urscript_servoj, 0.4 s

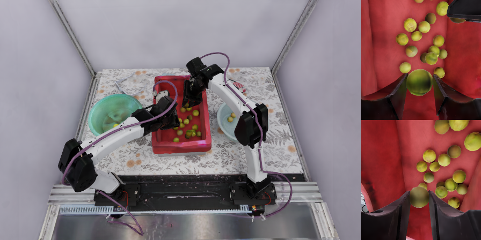R joints 31 123 120 -65 -12 35, 375 -10 180, 22 38 -90, 3 -92 -38, 28. L joints -46 84 66 -34 -14 -48, 277 48 175, 61 -26 -75, 2 -94 34, 37. Camera -167 17 956, 50 0 -86, -1 -100 -1
servoj([0.5474, 2.1389, 2.0977, -1.1356, -0.2128, 0.6090]) # right
rq_move(171) # right
servoj([-0.7965, 1.4596, 1.1517, -0.5886, -0.2455, -0.8396]) # left
rq_move(145) # left

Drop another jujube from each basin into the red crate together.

servoj([0.5690, 2.1631, 2.0872, -1.0687, -0.1860, 0.6504]) # right
rq_move(207) # right
servoj([-0.8397, 1.4889, 1.1360, -0.5179, -0.2853, -0.8964]) # left
rq_move(185) # left
